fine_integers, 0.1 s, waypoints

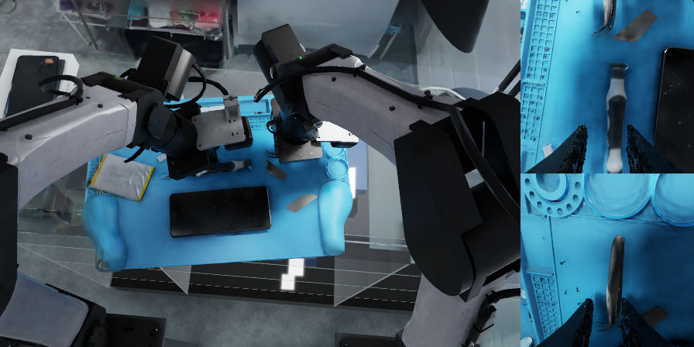R 330 -41 31, 13 2 -99, -97 -20 -13, 24. L 291 82 50, 16 -42 -89, -96 -28 -4, 32. Camera 1 0 702, 38 1 -93, 8 -100 2
33000,-4093,3068,-23573,19162,-1325,2388,29133,8240,4966,22637,-17139,5700,3175

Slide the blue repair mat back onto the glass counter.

29907,-5921,6223,-27476,11824,-2301,2344,24465,12836,6726,27012,-10206,6074,3208
